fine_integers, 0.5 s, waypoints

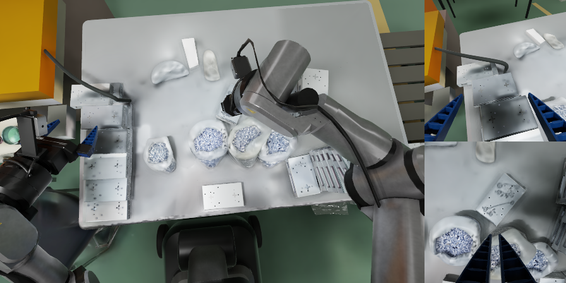R 466 -132 161, 22 5 -97, 19 -98 0, 10. L 439 324 206, 78 -19 -59, -25 -97 -2, 101. Camera 267 -23 754, 18 -3 -98, -9 -100 1
46645,-13185,16076,-30816,-2995,-3488,1030,43860,32365,20552,26940,-3620,13720,10100

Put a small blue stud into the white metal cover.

43015,-3971,9286,-31083,3237,2332,955,43860,32365,20552,26940,-3620,13720,10100
